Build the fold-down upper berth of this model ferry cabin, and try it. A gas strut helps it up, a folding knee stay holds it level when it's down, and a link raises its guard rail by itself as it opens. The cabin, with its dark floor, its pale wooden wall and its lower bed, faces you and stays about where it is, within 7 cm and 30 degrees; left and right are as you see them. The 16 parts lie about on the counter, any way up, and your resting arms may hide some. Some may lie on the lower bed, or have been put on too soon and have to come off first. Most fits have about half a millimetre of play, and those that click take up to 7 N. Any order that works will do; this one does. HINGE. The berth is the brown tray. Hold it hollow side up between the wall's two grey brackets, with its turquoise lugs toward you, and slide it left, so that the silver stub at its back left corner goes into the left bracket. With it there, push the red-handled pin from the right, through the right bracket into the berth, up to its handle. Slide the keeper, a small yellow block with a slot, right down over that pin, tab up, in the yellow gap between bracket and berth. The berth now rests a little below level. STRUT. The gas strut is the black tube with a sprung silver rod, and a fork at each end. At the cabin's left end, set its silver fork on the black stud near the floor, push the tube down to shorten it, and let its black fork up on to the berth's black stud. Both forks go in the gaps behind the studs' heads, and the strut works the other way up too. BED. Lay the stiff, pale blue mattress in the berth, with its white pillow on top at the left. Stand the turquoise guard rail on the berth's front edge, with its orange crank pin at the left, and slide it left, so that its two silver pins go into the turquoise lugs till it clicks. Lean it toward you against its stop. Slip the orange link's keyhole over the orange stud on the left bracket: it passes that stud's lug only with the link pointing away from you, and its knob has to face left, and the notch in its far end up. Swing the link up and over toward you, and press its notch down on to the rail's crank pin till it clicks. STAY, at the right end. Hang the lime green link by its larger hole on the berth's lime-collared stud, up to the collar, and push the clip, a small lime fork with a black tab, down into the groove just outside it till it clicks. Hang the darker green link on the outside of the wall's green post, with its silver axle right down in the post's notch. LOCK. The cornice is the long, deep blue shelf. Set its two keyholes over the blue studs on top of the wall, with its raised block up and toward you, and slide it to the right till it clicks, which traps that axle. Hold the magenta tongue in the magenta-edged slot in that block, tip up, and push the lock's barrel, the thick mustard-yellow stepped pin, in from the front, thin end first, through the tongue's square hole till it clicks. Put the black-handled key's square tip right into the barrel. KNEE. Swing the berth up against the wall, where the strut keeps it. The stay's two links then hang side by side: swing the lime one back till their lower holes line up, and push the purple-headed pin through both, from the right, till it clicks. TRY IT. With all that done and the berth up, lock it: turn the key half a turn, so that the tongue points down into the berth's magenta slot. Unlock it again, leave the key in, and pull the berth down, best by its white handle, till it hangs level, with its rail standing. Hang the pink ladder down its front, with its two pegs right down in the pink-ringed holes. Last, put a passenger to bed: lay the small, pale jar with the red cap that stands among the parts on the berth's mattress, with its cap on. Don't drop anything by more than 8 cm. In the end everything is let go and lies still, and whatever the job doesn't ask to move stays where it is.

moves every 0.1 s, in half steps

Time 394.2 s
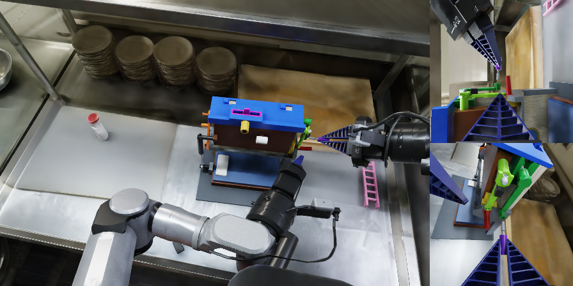C560 R568670351426556537515460590011e613625258 L553666338555521581498597477000e454658294

L491470505513486511500e533482508
L490476503511490510500e524486506
L494482500508492508500e518490504
L496488499503496505500e511494501
L499494498e504498501
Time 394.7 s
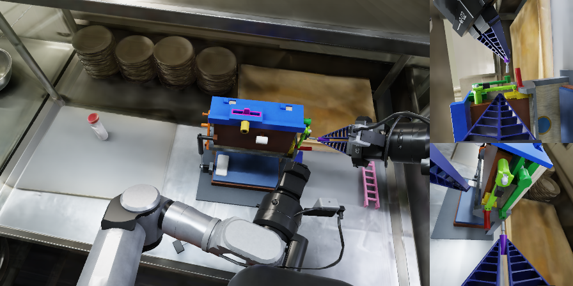C560 R568670351426556537515460590011e613625258 L552662338547519586492598483000e460655295

hold
hold
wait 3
L506502513e502500499
L516508535e504496501
L515510541e507494502
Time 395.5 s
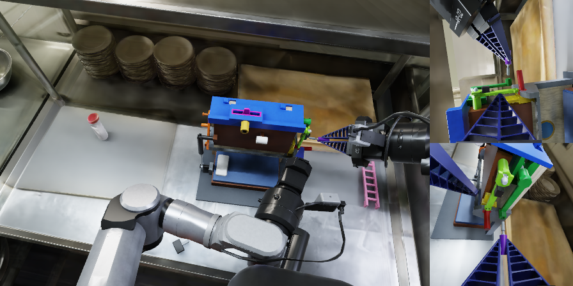C560 R568670351426556537515460590011e613625258 L553662342547519586491598484000e460655295

L508504523e504496501
L503502505
hold
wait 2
L501500504
L500500506
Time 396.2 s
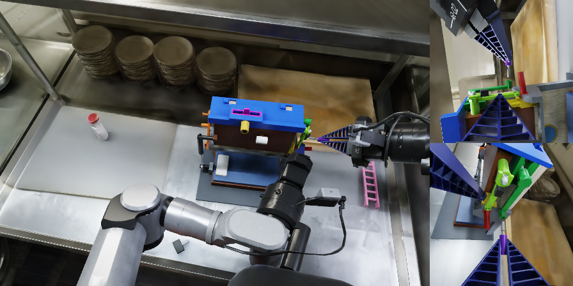C560 R568670351426556537515460590011e613625258 L554663344547519586492598484000e460655295

L499500511
L497500513
L497500513
L497500511
L495500512
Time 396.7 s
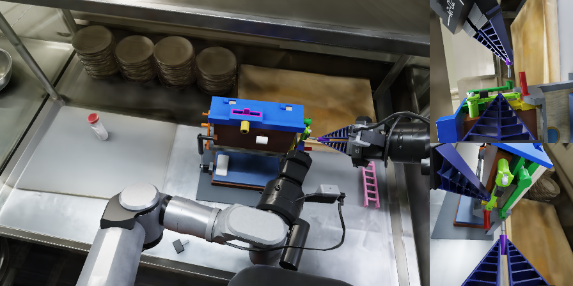C560 R568670351426556537515460590011e613625258 L554663346548519586492598483000e460654296

L495500514
L497500513
L497500513
L496500509
L495500505
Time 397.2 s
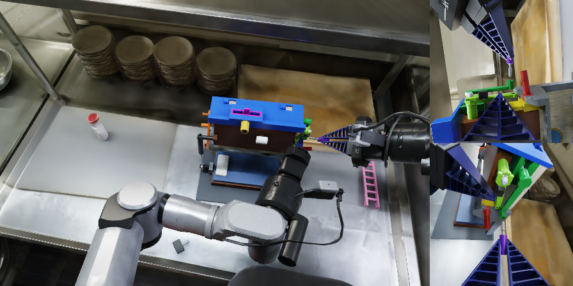C560 R568670351426556537515460590011e613625258 L554663348547519586492598483000e459654296

hold
hold
hold
L497500505
L500498506
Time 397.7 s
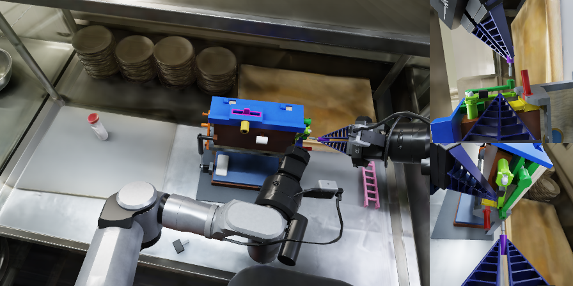C560 R568670351426556537515460590011e613625258 L554663349547519586492598483000e459654296

L499500504
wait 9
L499500498
L499500496
hold
hold
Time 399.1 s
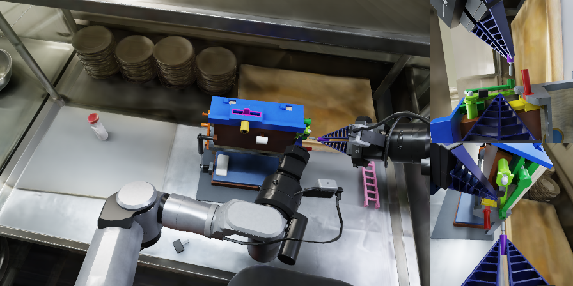C560 R568670351426556537515460590011e613625258 L553663349547519586492598483000e459654296

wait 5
R498500499500504500490
R496500499
R495500495500504500490
hold
R499502496
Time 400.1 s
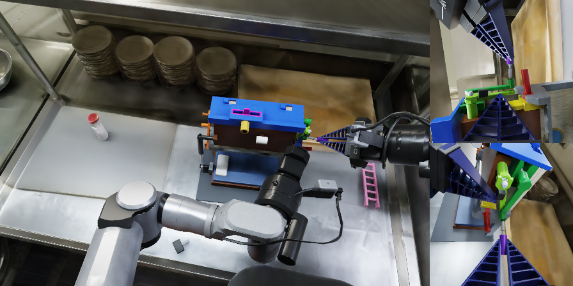C560 R567670351426555539518460590011e615625256 L553663349547519586492598483000e459654296

hold
hold
hold
R502502501
hold
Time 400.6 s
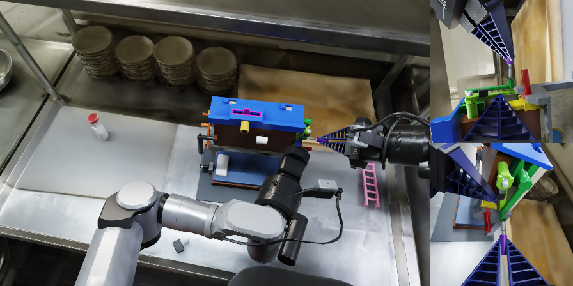C560 R567670351427555540519460590011e615625256 L553663349547519586492598483000e459654296

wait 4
R500500500
R496500501
R494502502
R492500500
R490500501
R490498501
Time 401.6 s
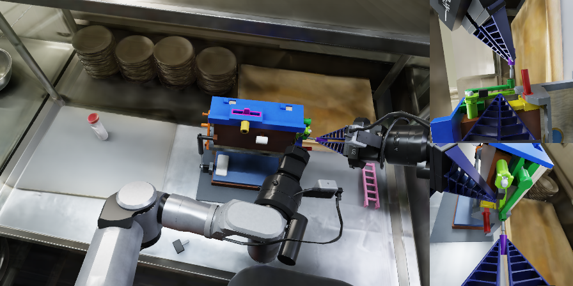C560 R566670351427555540519460590011e615625256 L553663349547519586492598483000e459654296

R490500501
R490498501
R489500499
R489500499
R489500499
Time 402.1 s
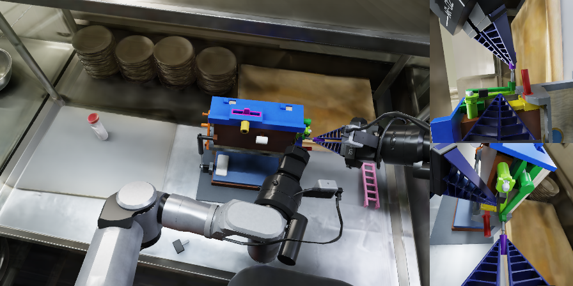C560 R565671352427555540519460590011e615625256 L553663349547519586492598483000e459654296

R492500500
R490500501
R490498501
R488498501
R485498500
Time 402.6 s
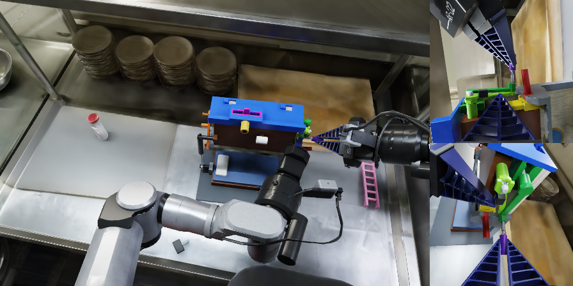C560 R564671352427556540519460590011e615625256 L553663349547519586492598483000e459654296

R484500500
R484500500
R485500500
R487500499
R489502499
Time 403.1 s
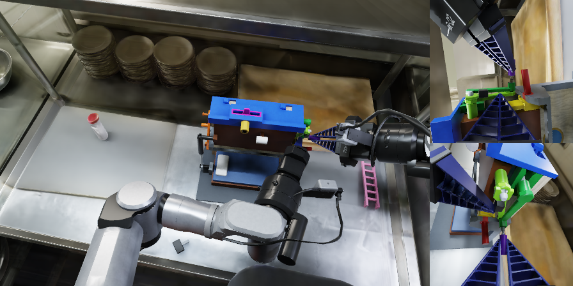C560 R562670353427555540519460590011e614625257 L553663349547519586492598483000e459654296

R491502498
R491502498
R489500497
R489500497
R490502494
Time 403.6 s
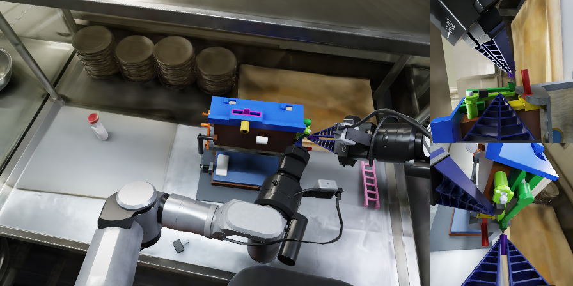C560 R561670353427555541520460590011e614625257 L553663349547519586492598483000e459654296

R490502494
R490500492
R492500492
R490500494
R489500497
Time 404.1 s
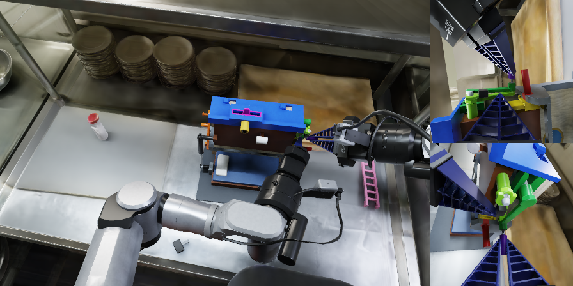C560 R561670352427555541520460590011e614625257 L553663349547519586492598483000e459654296

R487500497
R487500497
R485500498
R483500498
R485500498
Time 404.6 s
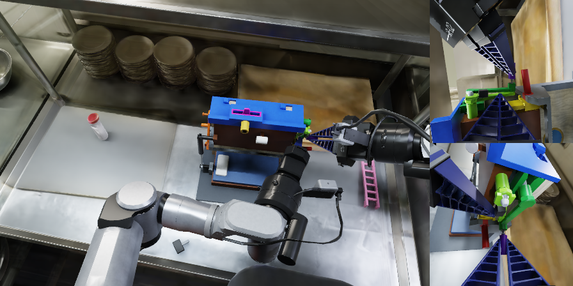C560 R560670353428556541520460589011e614625257 L553663349547519586492598483000e459654296

R484500496
R484500496
R486500495
R486500495
R486500495
R486500495
R486500495
R486500495
R486500495
R486500495
R486500495
R486500495
R488500495
R491500496502496501490
R493500496504496501490
R495500497
R497500497502496501490
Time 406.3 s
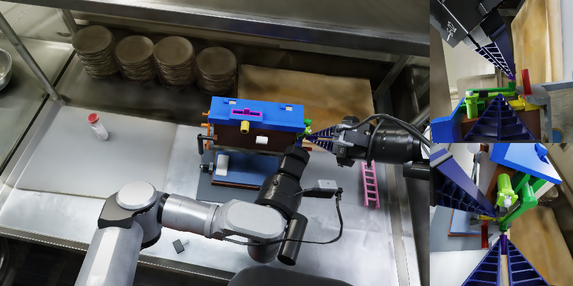C560 R560670353427554541518458589011e615625256 L553663349547519586492598483000e459654296

R499502498
R502502499502498501490
R504502499504498499490
R502502499
R498502499
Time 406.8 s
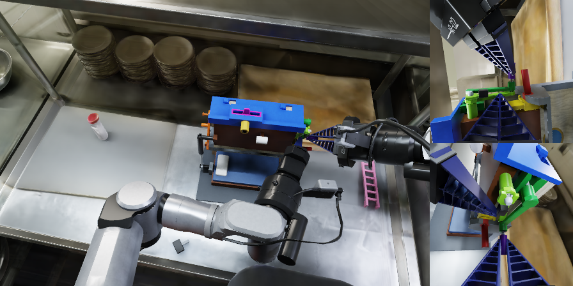C560 R560670353426553541517456588011e615626256 L553663349547519586492598483000e459654296

R495502497
R495502497
R495500495
R495500495
R495502495
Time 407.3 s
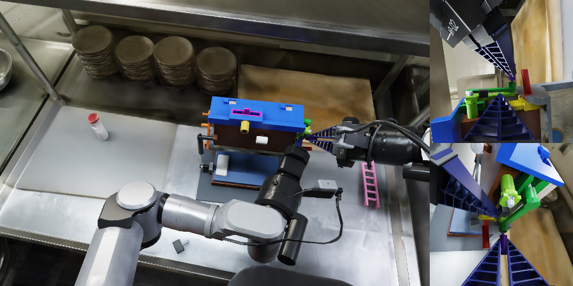C560 R560670353426554541517456588011e615626256 L553663349547519586492598483000e459654296

R495502495
R495500495
R494500493
R493500496
R491500498
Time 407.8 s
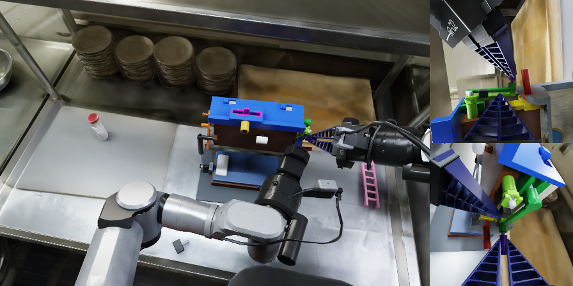C560 R560670352427554542518456588011e615626255 L553663349547519586492598483000e459654296

R491500498
R489500499
R489500499
R487500499
R491500498
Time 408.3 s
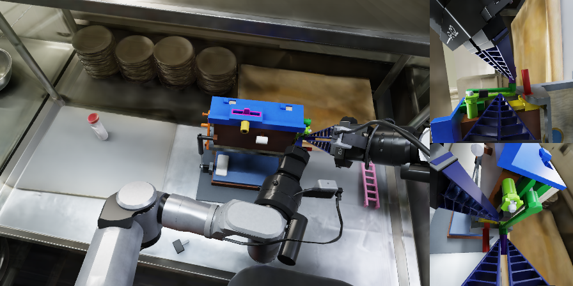C560 R559670352426554542518456588011e615626256 L553663349547519586492598483000e459654296

R495500497
R495500497
R495500497
R495500497
R496500499
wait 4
R498500499501498502514
R498500499501498502509
R498500501501500502505
R505498503
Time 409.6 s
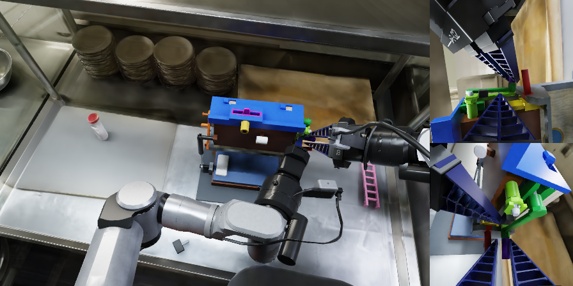C560 R557670352426553541517456588020e615626256 L553663349547519586492598483000e459654296

R504498501
R504498501
hold
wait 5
R536482486e511486487
R596442456e532462456
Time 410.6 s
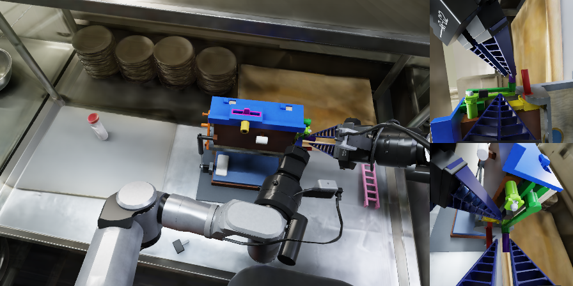C560 R563667349425553540516456588020e616625254 L553663349547519586492598483000e459654296

R611432450e534458448
R557460474e516478473
R507492494
R496500499
R496500499
R496502499
R496502499
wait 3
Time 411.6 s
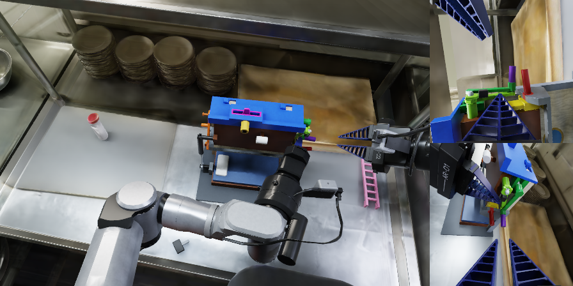C560 R574660344426553541517455588020e620620248 L553663349547519586492598483000e459654296

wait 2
L498498492
L493498483
L494498477
L492498477
L492496479
